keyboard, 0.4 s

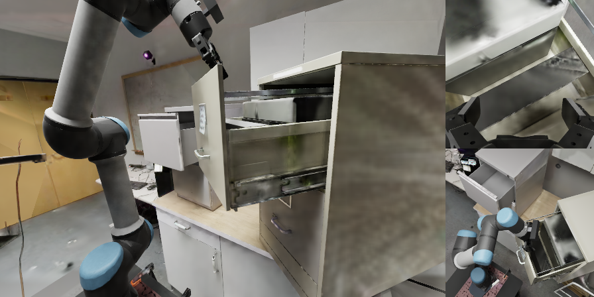R 2 -84 541, 46 89 -4, -19 6 -98, 85. Camera 669, -1 23 97, 100 6 0

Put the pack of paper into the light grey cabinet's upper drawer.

> d13 f11 w4 i1 e10 j3
